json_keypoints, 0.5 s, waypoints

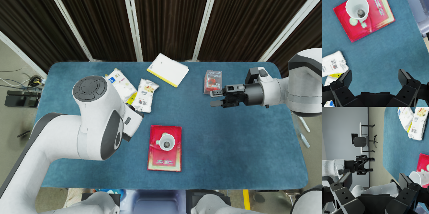R 407 -202 329, -5 97 -25, 1 -25 -97, 85. L 312 120 261, 0 -1 -100, -89 46 0, 85. Camera 154 -26 902, 36 1 -93, 2 -100 -1
{"right": {"points": [412.8, -318.1, 359.6, 406.8, -188.9, 380.0, 407.6, -215.3, 278.6]}, "left": {"points": [312.6, 120.8, 381.4, 265.5, 143.8, 261.3, 358.7, 95.8, 261.4]}}

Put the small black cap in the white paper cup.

{"right": {"points": [412.9, -318.0, 359.8, 406.9, -188.8, 379.9, 407.5, -215.4, 278.8]}, "left": {"points": [311.7, 124.7, 380.6, 264.3, 148.0, 260.8, 357.6, 100.3, 260.4]}}
